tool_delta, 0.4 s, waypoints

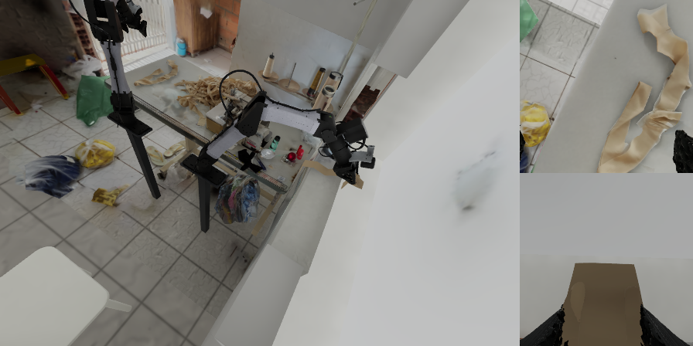R 473 557 454, 67 63 -40, -50 -2 -86, 41. L -558 573 1275, 6 89 45, 99 -1 -12, 94. Camera 798, 16 78 60, 98 -20 0

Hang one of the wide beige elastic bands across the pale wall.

R476496499502485501495 L500500500500500500500
